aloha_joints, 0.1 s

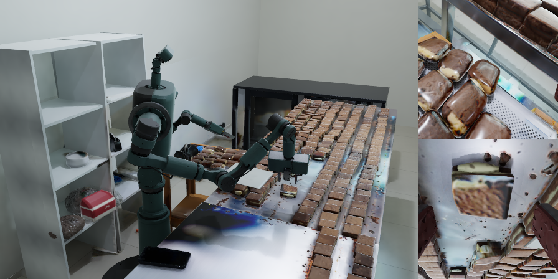R joints 165 -98 77 61 35 -111 -40, 636 -231 93, 14 43 -89, -95 31 0, 56. L joints -63 -97 119 -158 31 66 -23, 457 415 52, 88 0 -47, 15 -95 29, 86. Base. Camera 259 -1676 800, 4 94 -34, 100 -4 0
[-1.095, -1.691, 2.085, -2.762, 0.549, 1.155, -0.403, 1.00, 2.885, -1.714, 1.350, 1.070, 0.605, -1.943, -0.698, 0.65, 0.000, 0.000, 0.000]

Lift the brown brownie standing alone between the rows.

[-1.095, -1.691, 2.085, -2.762, 0.549, 1.155, -0.403, 1.00, 2.885, -1.715, 1.351, 1.070, 0.605, -1.943, -0.698, 0.63, 0.005, -0.005, 0.007]
